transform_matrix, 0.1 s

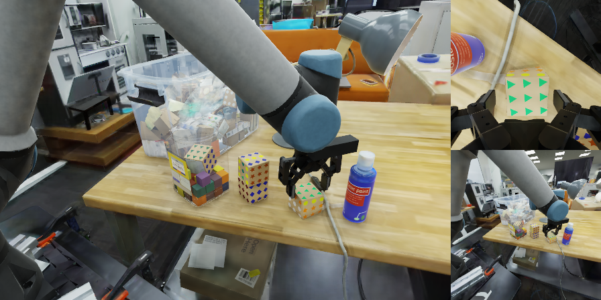R 526 -311 59, 1 0 -100, -77 64 -1, 77. Camera 4 -464 458, 71 52 -48, 56 -82 -6
matrix: -0.643 -0.766 0.006 0.526 -0.766 0.643 -0.002 -0.311 -0.002 -0.006 -1.000 0.059; gripper: 0.077

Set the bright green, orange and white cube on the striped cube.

matrix: -0.643 -0.766 0.001 0.524 -0.766 0.643 0.002 -0.308 -0.003 0.000 -1.000 0.052
